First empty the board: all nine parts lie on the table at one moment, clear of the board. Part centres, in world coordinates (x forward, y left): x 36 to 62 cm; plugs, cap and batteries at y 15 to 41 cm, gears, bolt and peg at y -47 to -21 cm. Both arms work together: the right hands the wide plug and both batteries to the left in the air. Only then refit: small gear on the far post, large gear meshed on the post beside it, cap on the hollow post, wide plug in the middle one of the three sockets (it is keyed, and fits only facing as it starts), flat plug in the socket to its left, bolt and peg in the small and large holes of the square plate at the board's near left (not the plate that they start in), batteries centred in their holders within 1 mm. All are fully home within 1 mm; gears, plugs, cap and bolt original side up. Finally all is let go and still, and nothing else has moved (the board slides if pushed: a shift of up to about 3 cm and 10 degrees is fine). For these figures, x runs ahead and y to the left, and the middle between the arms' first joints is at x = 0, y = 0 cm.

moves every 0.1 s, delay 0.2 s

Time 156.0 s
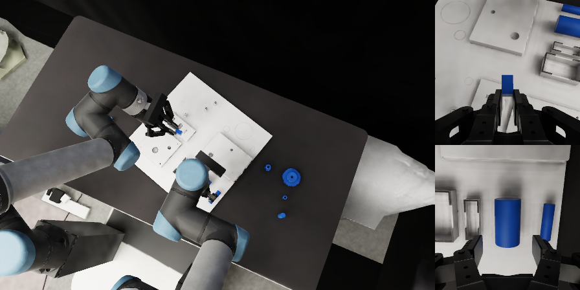C576 R487769282500600500579500439052 L467759328553582478461500408012

hold
R501508500
R500524500
R500531499500501500500
R500528499
R500521499
R500512499
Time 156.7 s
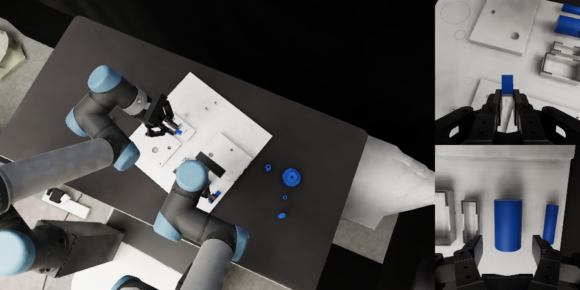C576 R487774282500600500579500438052 L467759328553582478461500408012

R500507499
R500504499
R500502500
hold
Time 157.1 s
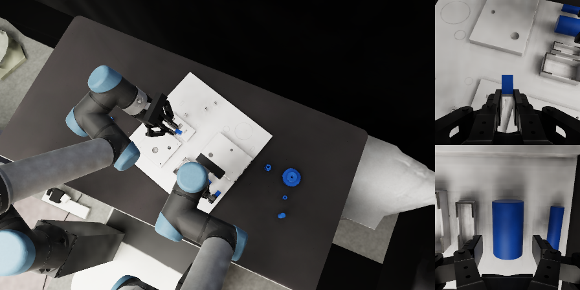C576 R487776282500600500578500438052 L467759328553582478461500408012

hold
hold
hold
hold
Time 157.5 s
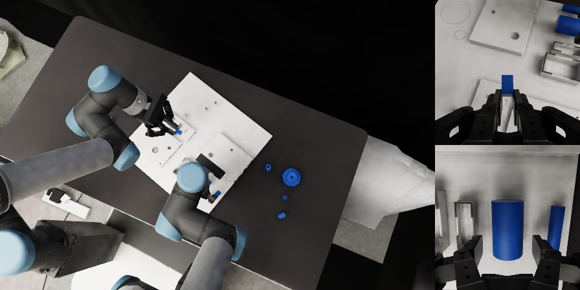C576 R487777281500600500578500438052 L467759328553582478461500408012

L495502506
L480508523501500501490
L457516546
L429525570501500503490
L401532587
L416527571
L399529573
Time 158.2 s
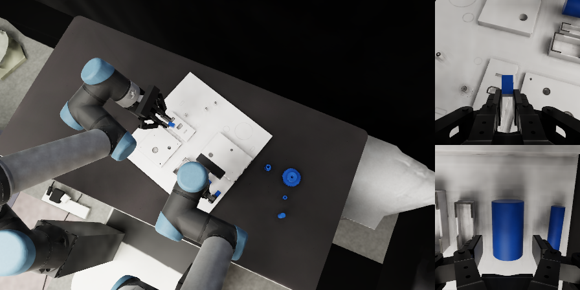C576 R487777282500600500578500438052 L456763340552583479461501408012

L388530568
L409524552
L403524549
L409521540499500498490
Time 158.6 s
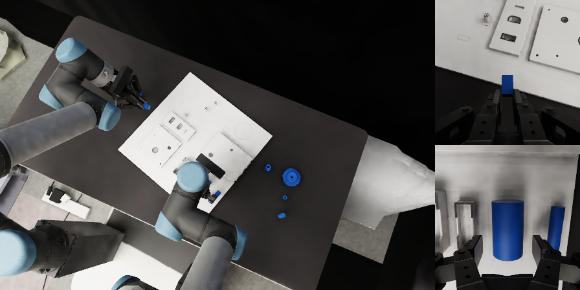C576 R487777282500600500578500438052 L431770358551584479461500408012

L422518531
L444513521
L465508512
L482505506
